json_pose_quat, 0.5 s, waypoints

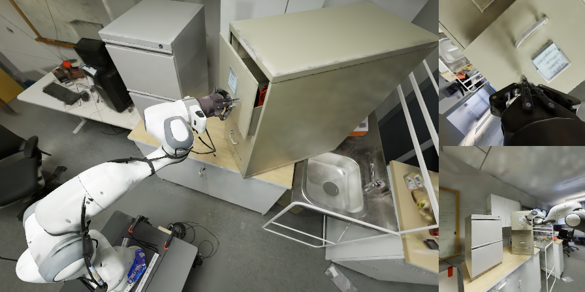R 694 -301 732, 78 -61 -18, 54 49 69, 0. Camera 158 -443 1224, 51 21 -83, 38 -92 0
{"arm": {"position": [0.694, -0.301, 0.732], "rotation": [0.641, 0.505, 0.577, 0.036], "gripper": 0.000}}

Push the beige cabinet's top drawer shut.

{"arm": {"position": [0.732, -0.344, 0.728], "rotation": [0.640, 0.513, 0.572, 0.036]}}
